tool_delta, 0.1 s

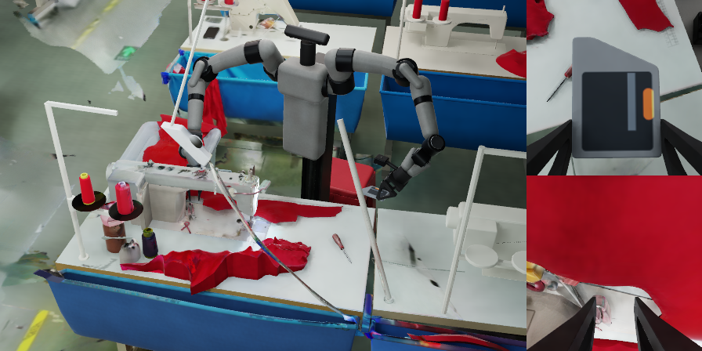R -272 1580 2050, 0 88 -48, 99 8 15, 31. L 424 1406 1854, -54 83 13, 47 16 87, 68. Camera 1600, 0 58 81, 100 0 0

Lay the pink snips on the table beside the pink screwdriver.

R488491502506496501501 L500500500500500500459
